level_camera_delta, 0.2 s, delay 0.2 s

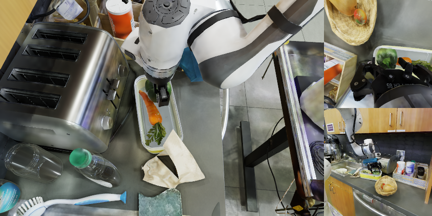R -16 540 349, -7 97 22, 20 23 -95, 84. Camera 609, 0 89 46, 100 0 0

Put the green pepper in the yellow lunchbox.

R519431502491500497499
